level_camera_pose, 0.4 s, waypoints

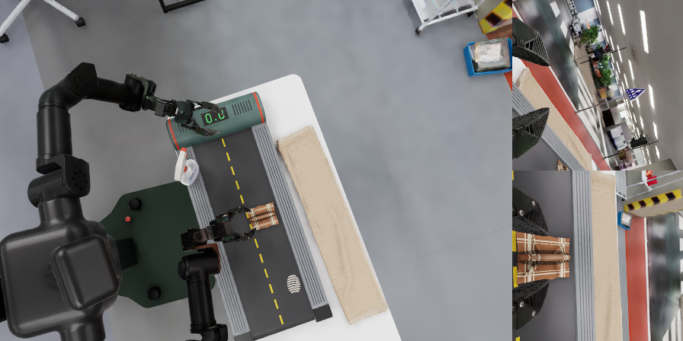R -3 1349 -13, 78 58 23, 28 0 -96, 61. L -113 1265 328, 96 -3 -30, -27 32 -91, 59. Camera 1477, 1 99 12, 100 -1 0
R499837247578558523528500404061 L472816332596497470473532409059

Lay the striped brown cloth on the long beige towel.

R505847248578558523528500404040 L472816332596497471473532409060
